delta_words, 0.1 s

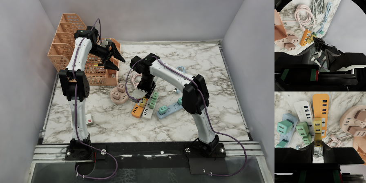R 53 849 484, -9 98 -18, -90 0 43, 27. L -92 735 587, 82 58 0, 55 -78 28, 57. Camera 948, 0 87 50, 100 0 0

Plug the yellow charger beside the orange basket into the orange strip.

R right 1 down 5 away 2 tipaway 0 close 27 L right 0 tipaway 0 open 1
